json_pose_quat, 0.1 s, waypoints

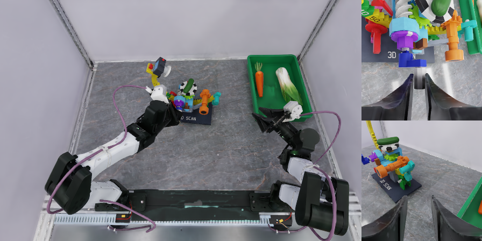R 295 -234 202, 75 64 15, 65 -76 0, 33. L 317 72 158, 80 -39 -45, -15 -86 49, 15. Camera -149 24 948, 48 4 -88, 1 -100 -4
{"right": {"position": [0.295, -0.234, 0.202], "rotation": [0.262, -0.613, -0.225, -0.711], "gripper": 0.033}, "left": {"position": [0.317, 0.072, 0.158], "rotation": [0.259, 0.850, 0.052, 0.455], "gripper": 0.015}}

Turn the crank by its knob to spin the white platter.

{"right": {"rotation": [0.262, -0.613, -0.225, -0.710]}, "left": {"position": [0.312, 0.055, 0.157], "rotation": [0.267, 0.847, 0.059, 0.455], "gripper": 0.000}}
